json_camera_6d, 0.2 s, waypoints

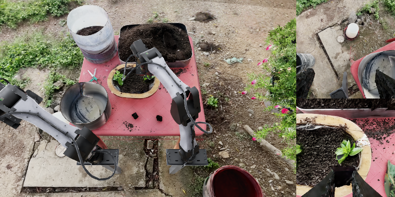R -7 -145 943, 1 4 100, 100 -1 -1, 24. L -498 50 714, -43 20 88, 48 -77 41, 94. Camera 962, -1 -47 -88
{"right": {"position": [-0.007, -0.145, 0.943], "rotation": [-0.005, -0.999, 0.042, 1.000, -0.005, -0.006], "gripper": 0.024}, "left": {"position": [-0.498, 0.050, 0.714], "rotation": [-0.764, -0.600, -0.236, 0.480, -0.774, 0.413], "gripper": 0.094}}

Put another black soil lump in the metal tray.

{"right": {"position": [0.046, -0.206, 0.980], "rotation": [-0.036, -0.994, -0.105, 0.999, -0.035, -0.012], "gripper": 0.021}, "left": {"position": [-0.498, 0.050, 0.714], "rotation": [-0.765, -0.600, -0.234, 0.481, -0.774, 0.413], "gripper": 0.094}}
